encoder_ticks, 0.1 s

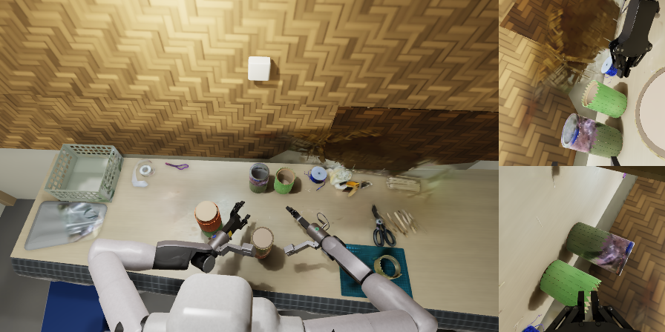R joints 36 79 -76 -105 -42 -1 -10, 460 -225 135, 74 54 -41, 15 47 87, 7. L joints -63 40 110 -119 -22 36 43, 423 -32 201, 82 -53 -24, -43 -28 -86, 69. Camera 52 -47 1259, 48 0 -88, 3 -100 2
2463,2944,1185,855,1569,2033,1936,7,1329,2507,3303,689,1802,2462,2534,69

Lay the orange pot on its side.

2435,2947,1170,866,1575,2042,1865,7,1330,2519,3348,688,1863,2454,2554,70
